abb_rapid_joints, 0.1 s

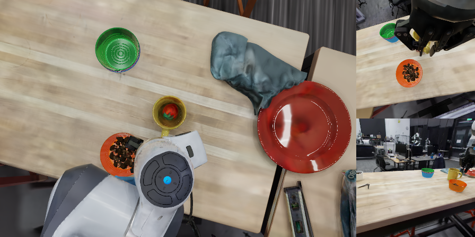R joints -25 -26 9 -139 13 114 1, 411 -76 119, 5 14 -99, -40 -91 -15, 31. Camera 455 -133 823, 5 0 -100, 5 -100 0
MoveAbsJ [-25.4,-25.9,9.3,-139.2,13.4,114.3,0.9], vmax, fine, tool0;
g_MoveTo 31.1;

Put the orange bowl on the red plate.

MoveAbsJ [-23.0,-34.7,5.7,-149.4,18.8,115.2,-5.2], vmax, fine, tool0;
g_MoveTo 31.7;
